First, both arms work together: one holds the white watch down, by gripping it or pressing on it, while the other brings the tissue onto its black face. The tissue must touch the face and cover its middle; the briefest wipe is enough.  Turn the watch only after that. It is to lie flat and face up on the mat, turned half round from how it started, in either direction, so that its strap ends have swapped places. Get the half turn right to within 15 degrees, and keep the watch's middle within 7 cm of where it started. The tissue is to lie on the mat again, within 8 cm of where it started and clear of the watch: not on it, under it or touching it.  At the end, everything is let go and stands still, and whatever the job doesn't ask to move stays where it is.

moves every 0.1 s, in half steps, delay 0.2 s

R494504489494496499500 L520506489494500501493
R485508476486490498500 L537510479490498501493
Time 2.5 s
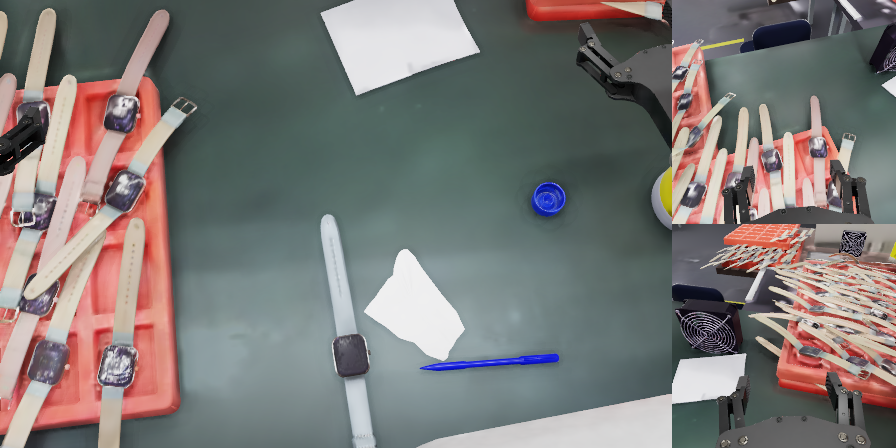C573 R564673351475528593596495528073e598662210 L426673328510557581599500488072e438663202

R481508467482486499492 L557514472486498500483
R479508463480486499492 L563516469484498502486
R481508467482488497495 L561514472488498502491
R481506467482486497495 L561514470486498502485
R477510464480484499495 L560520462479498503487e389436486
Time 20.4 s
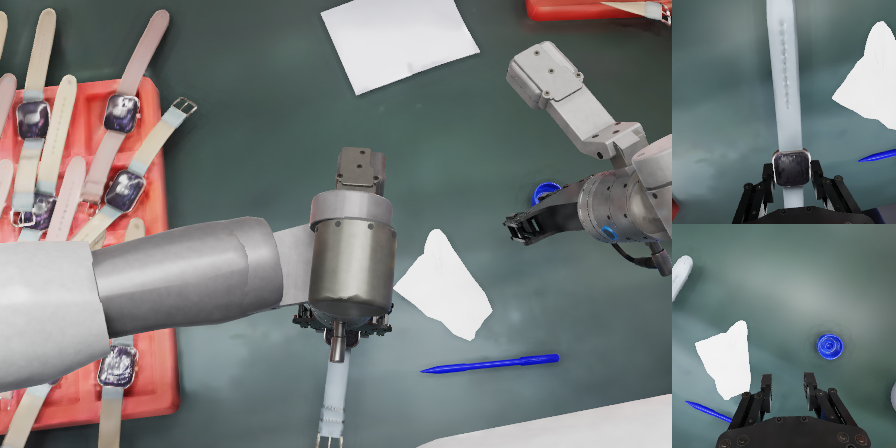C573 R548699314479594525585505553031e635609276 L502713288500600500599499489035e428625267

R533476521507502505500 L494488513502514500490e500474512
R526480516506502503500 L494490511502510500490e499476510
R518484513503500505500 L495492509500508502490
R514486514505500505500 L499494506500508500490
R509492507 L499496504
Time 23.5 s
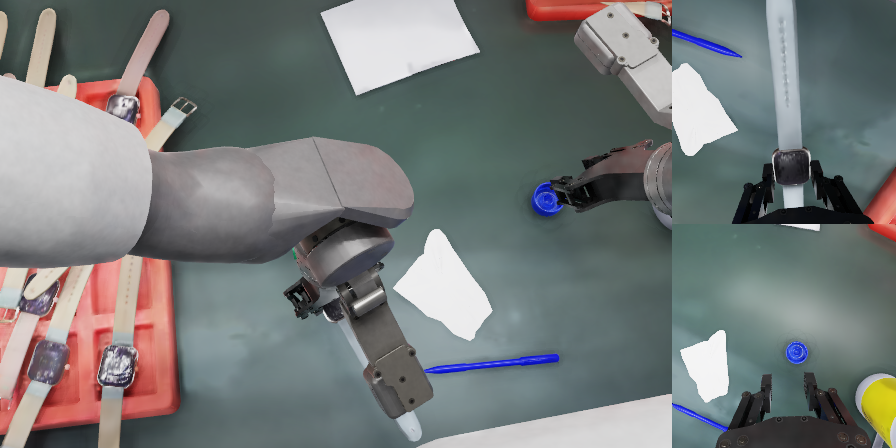C573 R555692319474591532584506553031e642605267 L500707293500600500406500466035e446583280

L501550492496508497490
L503540494498506500490
L502544502500510500490e486558500
L500540498498508500490e477564495
L503530494
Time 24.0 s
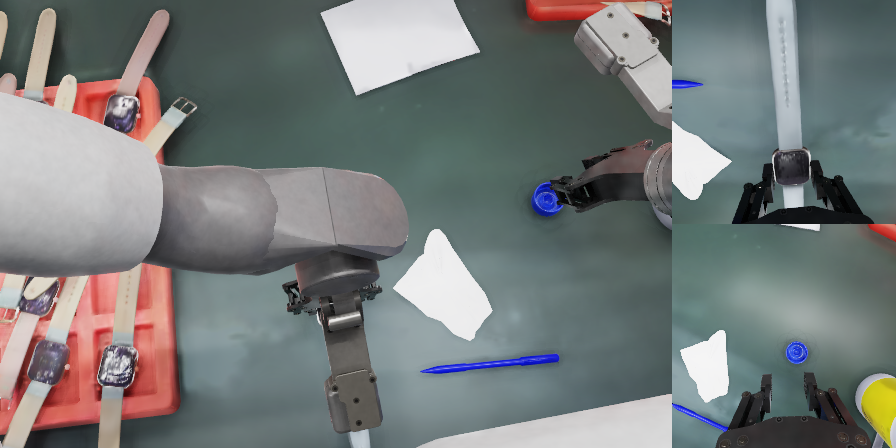C573 R555692319474591532584506553031e642605267 L499717294500600501402500482035e446591281

L502514500500498498519
L502504502500498500519e492512497
L500502502500500500517
L502502500500500500505
hold
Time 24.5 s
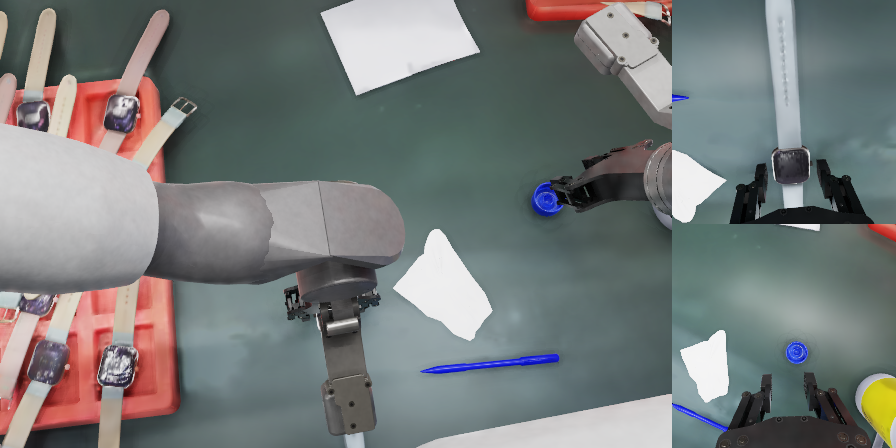C573 R555692319474591532584506553031e642605267 L499722293500600500401500483050e443599281

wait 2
L500478500
L500456500
L492426499e455468479
L483410493e440462469
L472408486
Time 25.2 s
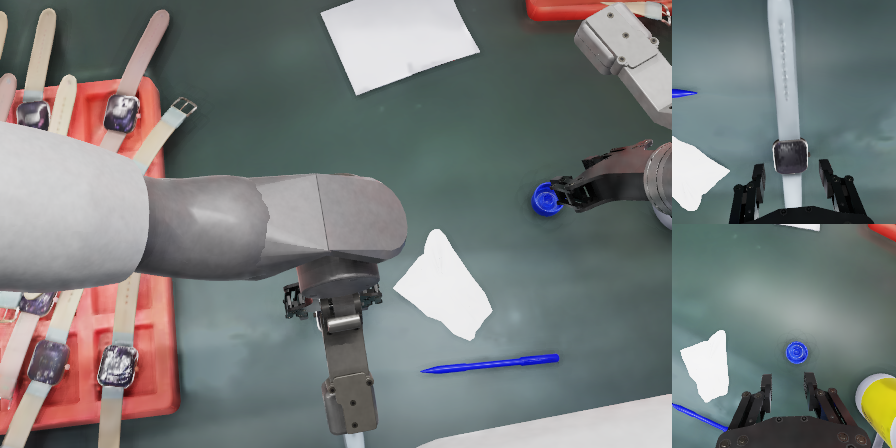C573 R555692319474591532584506553031e642605267 L498714293499600499401499484053e439595279

L460412480
L471448488
L492482499e482494487
hold
hold
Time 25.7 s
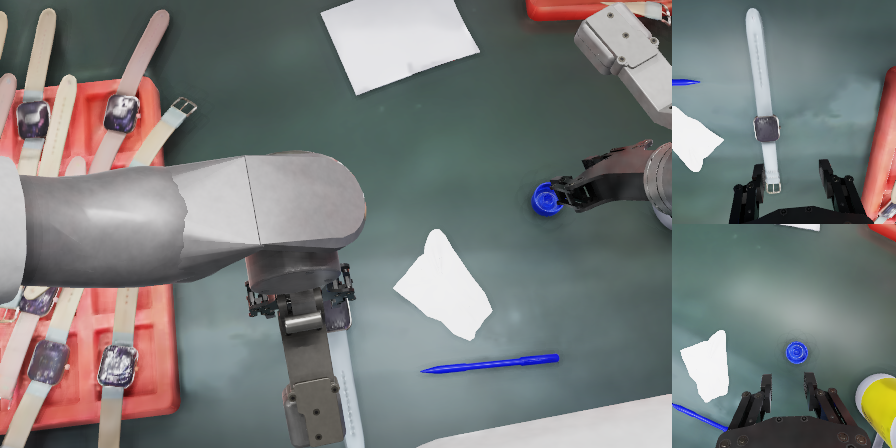C573 R555692319474591532584506553031e642605267 L492698290499600500401499483053e428586272

hold
hold
hold
hold
hold
